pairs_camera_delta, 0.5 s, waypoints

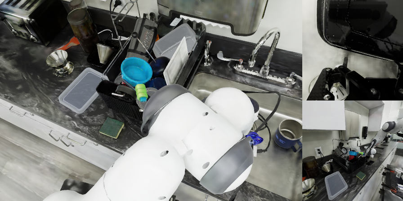R 318 184 1074, 5 50 86, -99 -11 12, 83. Camera 1046, -14 -53 -83

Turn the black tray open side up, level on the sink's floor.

position x=-13 y=+4 z=-16 rotation rx=+2.3 ry=-4.7 rz=+1.0
